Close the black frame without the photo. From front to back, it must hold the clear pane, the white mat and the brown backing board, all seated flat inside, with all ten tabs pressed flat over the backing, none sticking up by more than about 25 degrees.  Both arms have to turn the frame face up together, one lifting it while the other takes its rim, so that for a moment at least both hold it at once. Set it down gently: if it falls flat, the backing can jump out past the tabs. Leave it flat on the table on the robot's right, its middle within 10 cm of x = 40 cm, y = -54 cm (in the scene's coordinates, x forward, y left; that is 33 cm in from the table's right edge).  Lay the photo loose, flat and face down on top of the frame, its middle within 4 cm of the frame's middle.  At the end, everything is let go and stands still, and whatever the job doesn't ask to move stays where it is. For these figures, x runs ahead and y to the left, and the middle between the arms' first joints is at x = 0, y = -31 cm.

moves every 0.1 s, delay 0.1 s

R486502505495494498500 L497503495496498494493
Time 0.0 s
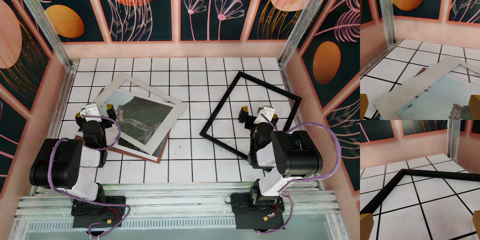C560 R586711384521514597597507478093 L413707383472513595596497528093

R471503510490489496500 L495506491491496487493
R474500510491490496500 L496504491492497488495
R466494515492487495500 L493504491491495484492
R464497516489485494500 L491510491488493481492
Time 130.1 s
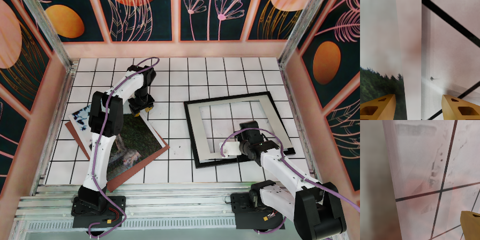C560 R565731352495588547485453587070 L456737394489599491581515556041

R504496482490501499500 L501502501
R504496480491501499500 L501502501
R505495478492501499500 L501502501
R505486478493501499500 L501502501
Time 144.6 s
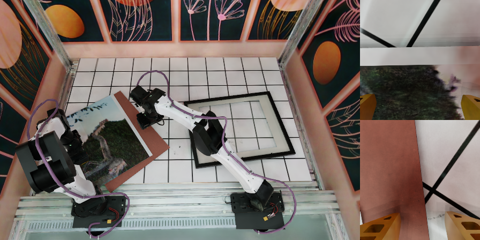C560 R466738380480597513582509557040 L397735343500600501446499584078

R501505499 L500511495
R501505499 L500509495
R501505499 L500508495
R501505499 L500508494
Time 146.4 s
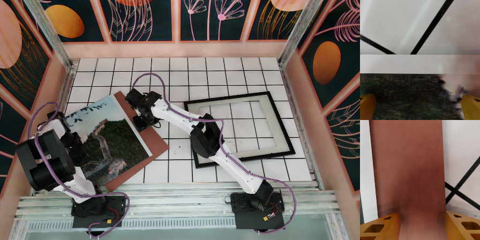C560 R462738377479597514580508559040 L396737342501600501444500583078

R469489474492495512500 L506508489494500498500
R466482475492495515500 L506508489494500498500
R466476476490494520500 L506508489494500498500
R467471477487494524500 L506508489494500498500
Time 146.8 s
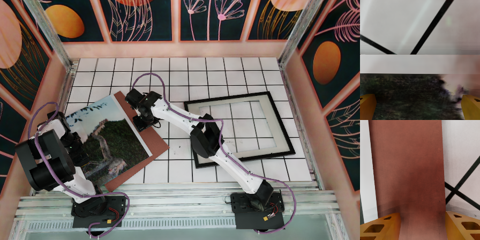C560 R462738377478597514580510559040 L396737342501600500444500583078

R468468476481493528500 L506508489494500498500
R469466475476492529500 L506508489494500498500
R471464475474492530500 L506508489494500498500
R472463474473492530500 L506508489495500498500
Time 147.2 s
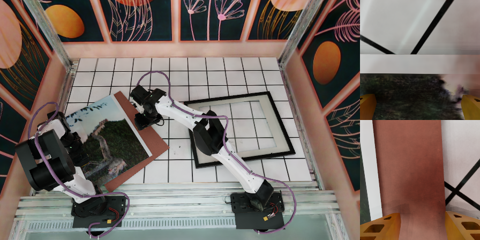C560 R462737377467594502579527556040 L396737342501600500444500583078

R474462474473492529500 L506508489495500498500
R475461475474491529500 L507508489495500497500
R477461475474491528500 L507508489495500497500
R478459476476491528500 L507508489495500497500
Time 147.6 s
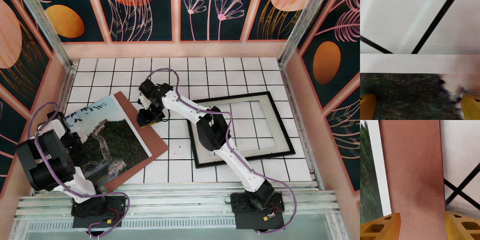C560 R462736377453587484573548548040 L396737342501600500444500583078

R480457477478491528500 L507508489495500497500
R481456478480491528500 L507508489495500497500
R483455478482490527500 L507508489494500497500
R484457478483490525500 L507508489495500497500
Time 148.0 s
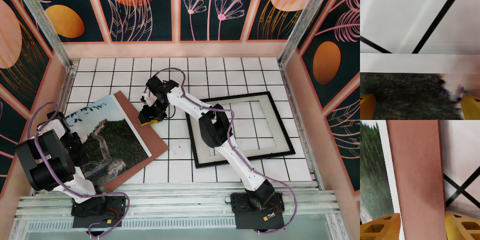C560 R462734377442576472565564540040 L396737342501600500444500583078

R485459478484491525500 L507508489495500497500
R486459477484492525500 L508508489495501497500
R488457478484492526500 L508508489495501497500
R489452480486493526500 L508508489495501497500
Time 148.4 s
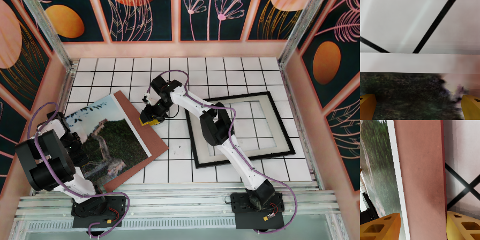C560 R462735374434565462556576533040 L396737342500600500444500583078

R492446486488494527500 L508507490495501497500
R494445489489495526500 L507507491495502497500
R495443489490495525500 L507506491495502497500
R496441489490495524500 L507506492495503497500
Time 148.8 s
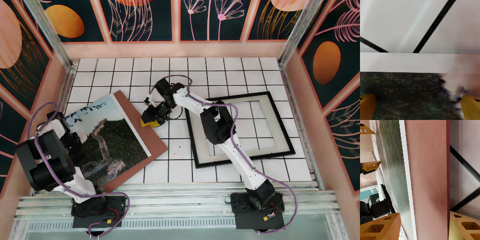C560 R462733373426550455543587526040 L396737342500600500444500583078

R496439490491495523500 L507506492496504498500
R497436492492495523500 L506505493496504498500
R498434493492496523500 L506505493496505498500
R498432494492496524500 L505505494496505498500
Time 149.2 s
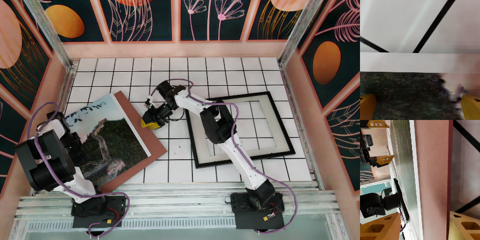C560 R462731370423539449534592519040 L396737342500600500444500583078

R497435496493497523494 L505504495497506498500
R495438496494497520494 L505504495497506498500
R493445497496497516482 L505504495497506498500
R491449498499496513485 L505504496497506498500
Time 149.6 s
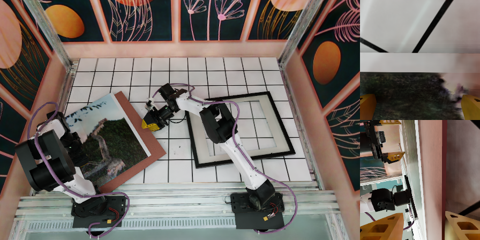C560 R462731369420529447527596511028 L396737342500600500445500584078

R490452498500495512492 L505504496497506498500
R488455497501495511500 L505504496497506498500
R488461497500495511500 L505504496497505498500
R490468494499495509500 L505505496497505498500
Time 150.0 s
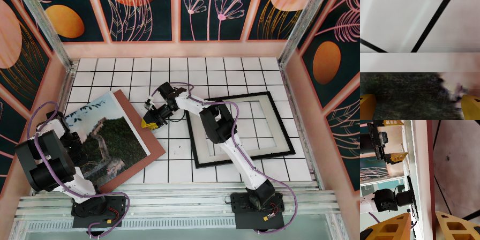C560 R461729369420529447526596512020 L396737342500600500446500584078

R490471494499495508500 L505505496497505498500
R491469494499496508500 L505505496497505498500
R492469495499496508500 L505505496497504498500
R492469495500496508500 L505504496497503498500
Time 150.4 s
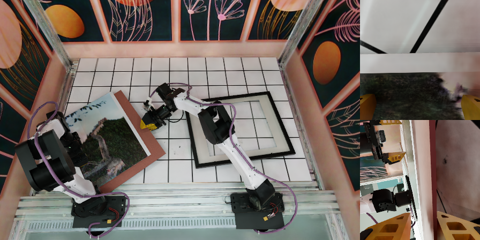C560 R460731369421529446527595512020 L396737342500600500448500585078

R492468496500496508500 L505504496497503498500
R492467496500497508500 L505504496497502498500
R493465496500497509500 L504504496497502498500
R493464497500497509500 L504504496497502498500
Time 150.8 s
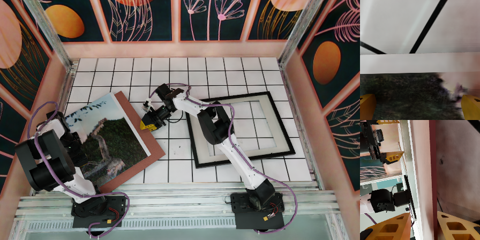C560 R459732368422530445528595512020 L396737342500600500448500586078

R494464496499497509500 L504504496497502498500
R493464496500497509500 L504504496497502498500
R493465497500497509491 L505504496497502498500
R494467497500497509491 L505504496497502498500
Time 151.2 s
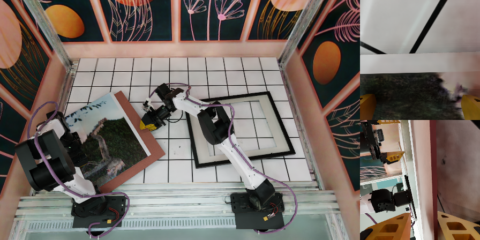C560 R459731368422530445527595513016 L396737342500600500448500586078

R496471497500498508488 L505504496498502498500
R498479497499498506490 L505505495498502498500
R499484498500499504494 L505506495497502498500
R500490500 L505507496497502498500
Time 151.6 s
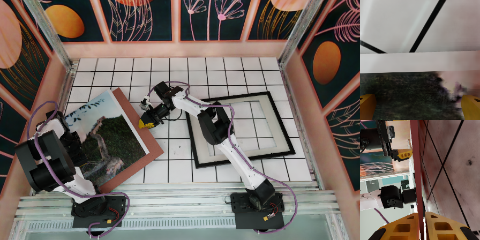C560 R457725368421523443519597512002 L395736342500600500448500586078

R500493500 L505507496497502498500
R500495500 L505507495497502498500
R501497501 L505507496497502498500
R501498501 L505507495497502498500
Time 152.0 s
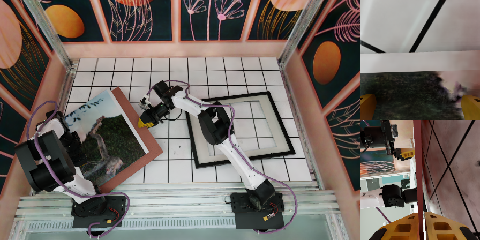C560 R457724367421524443520597513002 L395736342500600500448500586078

L505507495497502498500
L505507496497502498500
L505507496497502498500
L505508495497502498500
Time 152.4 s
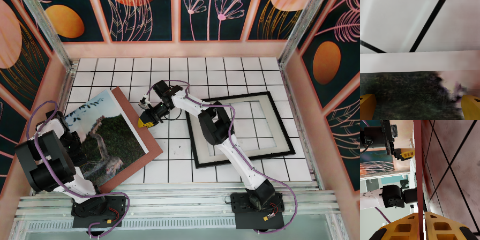C560 R457723367421524443520597513002 L395736342500600500448500586078

R502501501 L505508495497502498500
R502501501 L505507496497502498500
R501501501 L505508496497502498500
R501501502 L505508495497502498500
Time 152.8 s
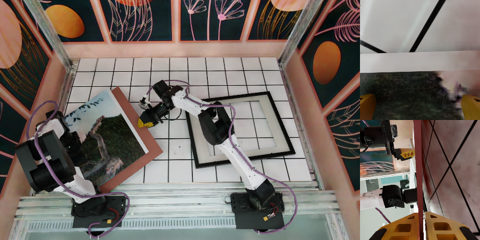C560 R457723367421524443520597513002 L395736342500600500448500586078

R501501502 L505508495497502498500
L505508495497502498500
L505508495497502498500
L505508495497502498500
L505508495497502498500
R504500503500501501499 L505508496498502498500
R508499505500503501499 L504508497498502498500
R512495505499504500499 L504508498498502498500
R515491507500505500499 L504508499
R520485512500508500499 L503507498
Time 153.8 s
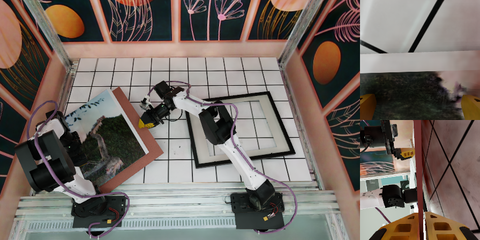C560 R459723366420525445521597513002 L396736342500600501449500586078

R500500500500500500499 L500500500500500500500
R500500500500500500499 L500500500
R497502500 L500499499
R501507500 L500498498
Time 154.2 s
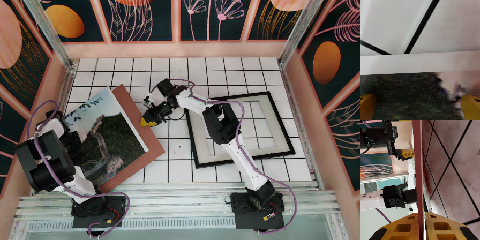C560 R461721367420528447523596514002 L396736342501600501449499586078

R500507499 L500497498
R500507499 L500496498
R500507499 L500495498
R500507499 L500494498
R499507498 L500494498
R499507499 L500493498
R500507499 L500492498
R500506499 L500491497
R500507499 L499491497
R499506498 L499491497
R500504499 L500491498
R500502499 L500491498
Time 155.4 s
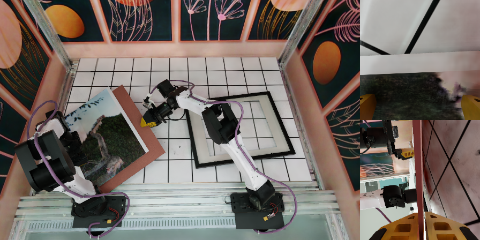C560 R460722367419525446522597513002 L396736342501600501450499586078

L500491498
L500491498
L499491499
L498492500
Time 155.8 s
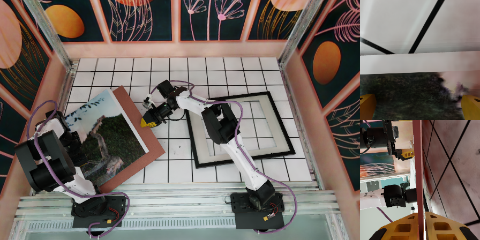C560 R460722367419524446521597512002 L396735341502600499450501586078

R501502501 L497494502
R501502501 L497497503
L497499503
L498500502
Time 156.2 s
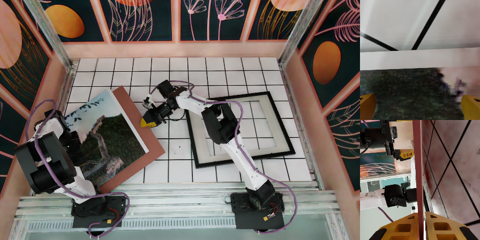C560 R460722367419524446521597512002 L396734341501600500450501586078

L498500502
L498500502
L498500502
R503502502 L498502502
R507503504501502499498 L499504501
R510500506501504499498 L499506501
R514498507501505499498 L499507502
R519489510501508499499 L499508502
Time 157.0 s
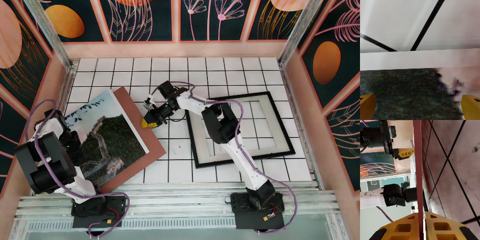C560 R462725367419522446519597512002 L396734341501600500450501586078

R522477514502511497499 L499510501
R526467520502517496499 L499510501
R528461525502521496499 L500510500
R529459529504525496499 L501510499
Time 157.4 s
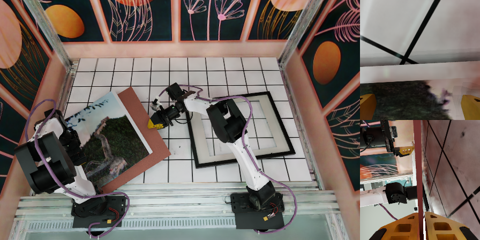C560 R471722367415522452522597505002 L395734342500600501450499586078

R527458534506527496499 L501510498
R528456534507529497499 L501510498
R531454533507529499498 L501510498
R521459528507523500499 L502509497
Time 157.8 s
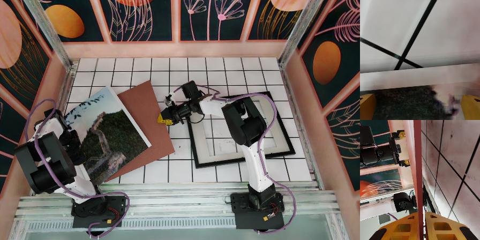C560 R482715371408528473529596498002 L395734343499600502450498586078

R523457525508521502499 L503508497
R526455521509520503499 L503506496
R530454516509519503499 L503504497
R534449516510520503499 L502501499
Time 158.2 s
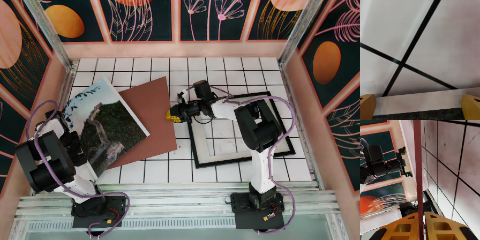C560 R490711372406529484531595491002 L395736342500600500450499586078

R535449516512520504499
R538450512513519504499
R527458512513515504499
R527459513513516503499
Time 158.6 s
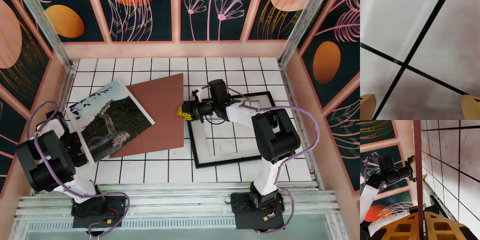C560 R501703373404529497529595486002 L395736342500600500450500586078

R530460511513518502499
R537459509513520502499
R541455511514522501499
R542454512514523501499
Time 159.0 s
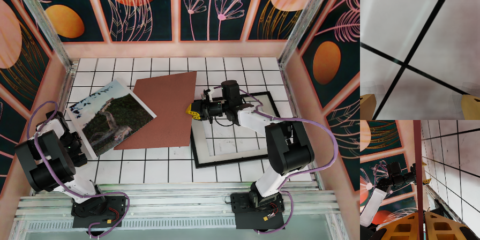C560 R511697372405528509527595484002 L396736342500600500450500586078

R538460511512522500499
R539464509510524500499
R541466508508526499499
R537470508508525499499
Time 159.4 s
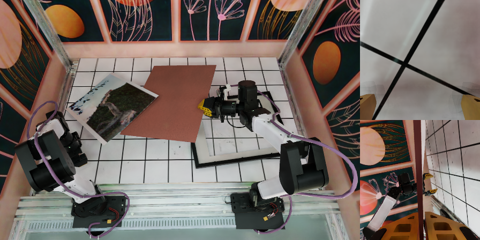C560 R521689371407528526524596483002 L396736342501600500450500586078

R540467508508527499499
R542467507508528498499
R536472508508525498499
R536473506508526498499 L500488500
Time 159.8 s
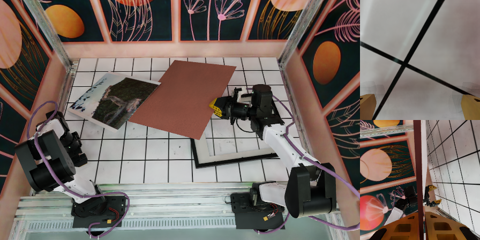C560 R532682370414529543521595479002 L396736342501600500450500586078

R538475503507528498499 L500476500
R541478498506531497499 L500466500
R542476496507533497499 L501460499
R538479494507533496499 L502459496
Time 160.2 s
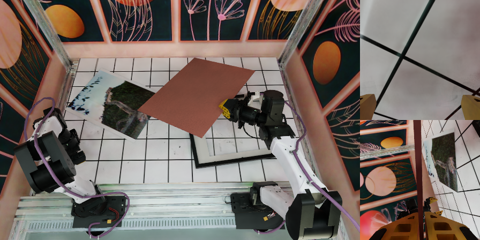C560 R539679366424531557519595474002 L395729343500600502450499586078

R536483493506533496499 L504461493
R535487492505534496499 L504462492
R535488491504534496499 L505461492
R534487490505534497499 L504472492
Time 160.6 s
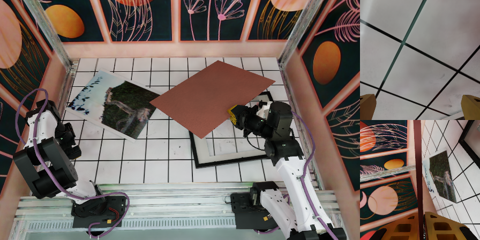C560 R545678358439536570517593467002 L395718344500600502450499586078

R536485490506535497499 L504483492
R538484491507536497499 L505492491
R541483491507537497499 L503494494
R544480492508539498499 L502494496
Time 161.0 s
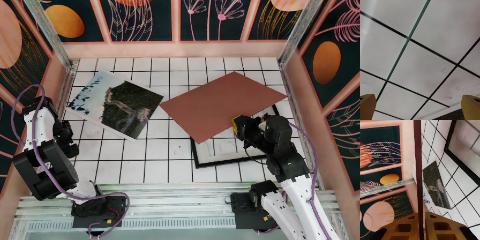C560 R548680349453543577517590460002 L395715343501600500450501586078

R547475493509541499499 L501494497
R544469501513536501499 L501494498
R541462510516532504499 L500496499
R538458516518528506499
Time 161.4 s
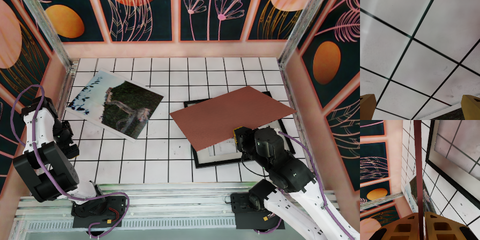C560 R551685343469552580519586452002 L396714342501600500450500586078

R532456515518523506499
R526455514518519507499
R522456513518517507499
R520476512516515506499
